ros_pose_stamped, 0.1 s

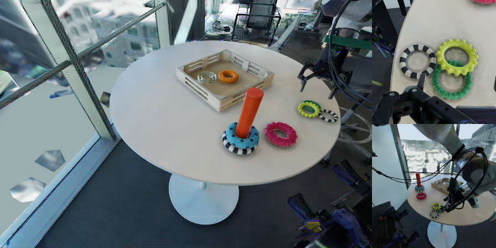R 498 -160 43, -34 56 -76, 85 52 0, 88. Camera 267 492 453, 60 -32 -73, -48 -88 -2
pose: {position: {x: 0.4982, y: -0.1603, z: 0.0432}, orientation: {x: -0.456, y: -0.819, z: -0.172, w: 0.304}}
gripper: {position: 0.0878}

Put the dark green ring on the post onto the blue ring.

pose: {position: {x: 0.5016, y: -0.1686, z: 0.0457}, orientation: {x: -0.429, y: -0.829, z: -0.160, w: 0.322}}
